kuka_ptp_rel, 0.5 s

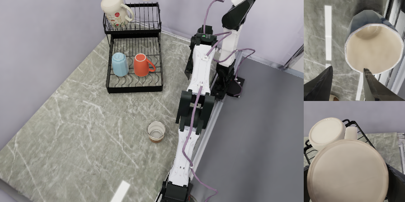R joints -9 100 134 -53 -10 2, 451 -342 475, 95 3 -31, 0 -100 -9, 79. L joints -75 135 139 -77 3 9, 125 -166 157, 3 -29 -96, -100 -10 0, 39. Camera 32 390 862, 25 -44 -86, -88 -47 -1

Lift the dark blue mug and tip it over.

R: PTP_REL {A1 0.01, A2 0.04, A3 0.10, A4 -0.07, A5 0.01, A6 0.00}
R: GRIP(38.3)
L: PTP_REL {A1 0.02, A2 0.05, A3 -0.03, A4 0.08, A5 0.01, A6 0.02}
L: GRIP(40.3)
